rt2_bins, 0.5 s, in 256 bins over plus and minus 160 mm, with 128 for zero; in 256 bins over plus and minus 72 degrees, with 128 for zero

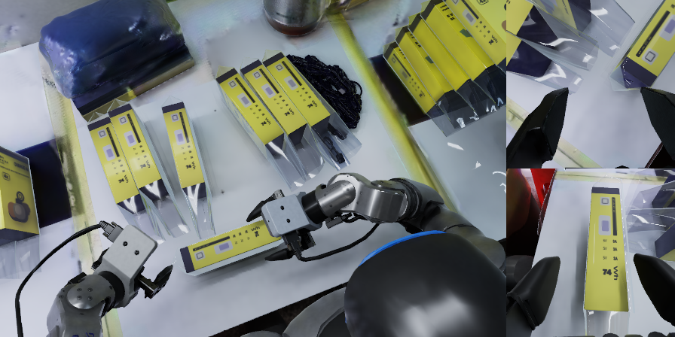R 167 77 131, -5 82 -57, 100 6 -1, 66. L 199 255 141, 34 -44 -83, -82 -57 -3, 65. Camera 90 117 762, 29 -11 -95, -35 -94 0

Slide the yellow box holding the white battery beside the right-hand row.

0 128 127 127 128 129 128 49 152 130 131 122 121 178 50
